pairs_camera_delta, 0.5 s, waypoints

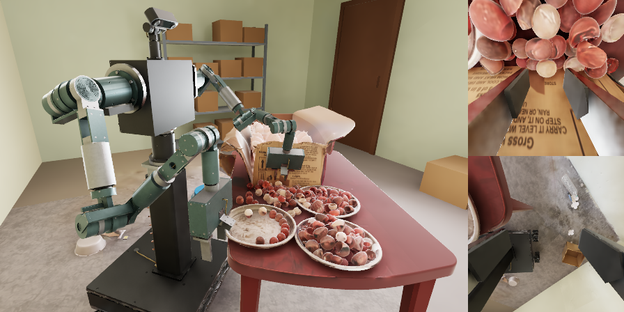R -49 226 664, 2 95 30, -35 29 -89, 80. L 213 96 1194, -4 75 66, -100 -7 1, 39. Camera 578, 0 -94 -34

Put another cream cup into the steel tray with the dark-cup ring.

R: rotation rx=+0.0 ry=+0.1 rz=+0.0 | L: position x=-3 y=+30 z=+27 rotation rx=-0.3 ry=+0.2 rz=+0.3 grip=-1
